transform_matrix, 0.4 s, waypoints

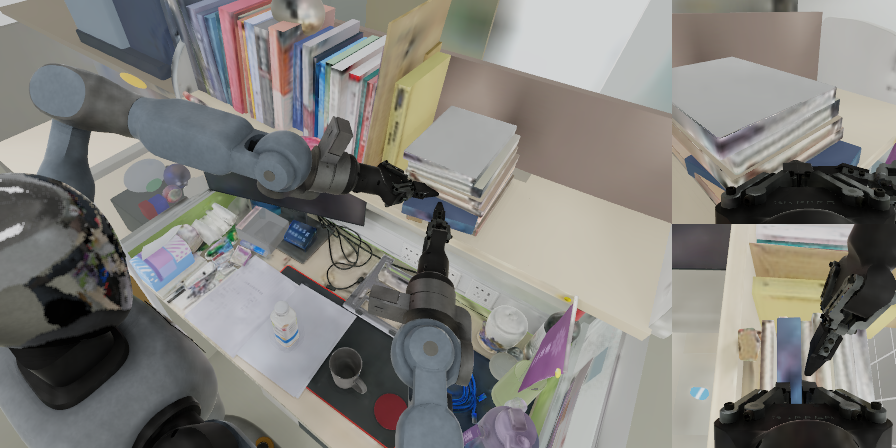R 542 -261 553, 92 39 -1, 0 2 100, 10. L 555 -242 570, 66 -66 -36, -71 -71 1, 0. Camera 27 -409 1055, 54 41 -74, 60 -80 0
right matrix: -0.388 0.001 0.922 0.542 0.922 0.020 0.388 -0.261 -0.017 1.000 -0.009 0.553; gripper: 0.010
left matrix: 0.260 -0.707 0.657 0.555 -0.251 -0.707 -0.661 -0.242 0.932 0.007 -0.362 0.570; gripper: 0.000

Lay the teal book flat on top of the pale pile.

right matrix: -0.391 0.001 0.920 0.541 0.920 0.020 0.391 -0.260 -0.018 1.000 -0.009 0.553; gripper: 0.000
left matrix: 0.260 -0.706 0.659 0.556 -0.252 -0.709 -0.659 -0.242 0.932 0.005 -0.362 0.569
